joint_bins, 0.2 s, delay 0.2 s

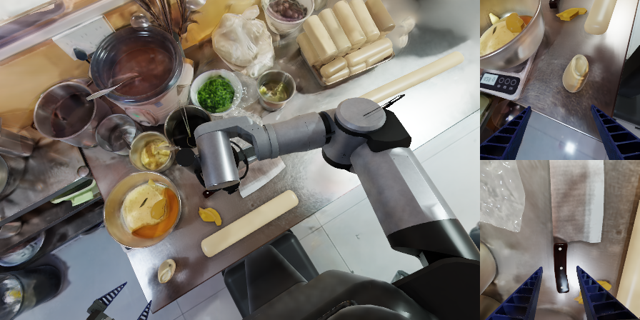R joints -73 -36 65 -96 -69 90 74, 348 -61 72, 1 -8 -100, -100 1 -1, 49. L joints 58 117 -13 -118 48 -36 105, 189 316 80, 38 -62 -68, -91 -38 -16, 84. Camera 230 -40 772, 20 -12 -97, -51 -86 0

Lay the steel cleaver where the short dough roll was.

134 131 133 136 135 120 124 120 128 128 128 128 128 128 128 209
